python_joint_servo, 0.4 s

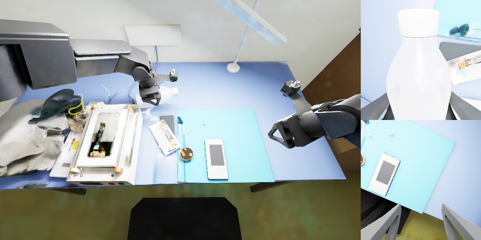R joints -46 67 79 -134 -66 -42 59, 413 -251 197, 29 13 -95, 42 -91 0, 59. L joints 72 -24 -105 63 63 -33 -47, 615 119 91, 6 -15 -99, -99 -15 -4, 59. Torso joints 62. Base. Camera 221 25 587, 50 -1 -86, -1 -100 0
right.servo_j([-0.805, 1.169, 1.371, -2.332, -1.150, -0.737, 1.025])
right.gripper.move(0.059)
left.servo_j([1.257, -0.421, -1.829, 1.105, 1.092, -0.568, -0.822])
left.gripper.move(0.059)
torso.move(0.062)
base.move(0.000, 0.000, 0.000)

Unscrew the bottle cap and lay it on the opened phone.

right.gripper.move(0.060)
left.servo_j([1.253, -0.481, -1.728, 1.254, 1.111, -0.525, -0.788])
left.gripper.move(0.018)
